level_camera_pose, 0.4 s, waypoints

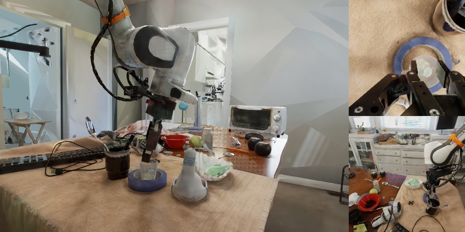R -72 162 521, -26 96 -3, -11 0 99, 29. Camera 244, 0 9 100, 100 -3 0
R482540380474596497489500599029

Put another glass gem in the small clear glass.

R481534388474596497489500599029
